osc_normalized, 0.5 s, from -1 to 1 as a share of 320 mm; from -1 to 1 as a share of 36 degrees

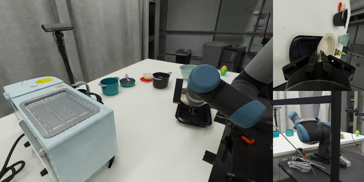R 383 -95 84, 16 -69 -70, 16 -68 71, 13. Camera 290 499 435, 49 -74 -46, -84 -54 -3

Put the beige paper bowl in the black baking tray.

[0.005, 0.001, -0.005, 0.002, 0.004, 0.007, 0.69]
